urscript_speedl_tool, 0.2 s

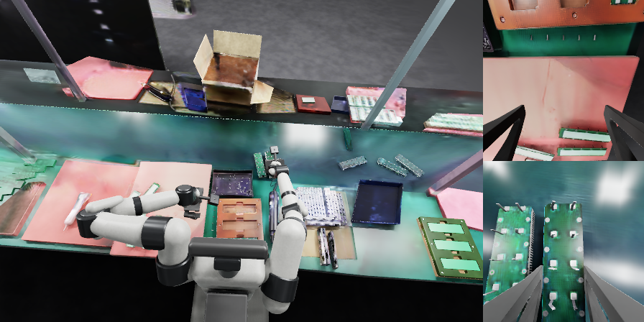R 203 1202 789, -8 74 67, 99 -1 13, 44. L -176 1066 453, 1 100 -5, -4 -5 -100, 89. Camera 1235, 2 83 56, 100 -3 0

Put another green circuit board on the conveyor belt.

speedl(in_tool([0.015, 0.005, -0.005, 0.00, 0.00, 0.00]), a=5) # right
rq_move(162) # right
speedl(in_tool([0.000, 0.000, 0.000, 0.00, 0.00, 0.00]), a=5) # left
rq_move(2) # left
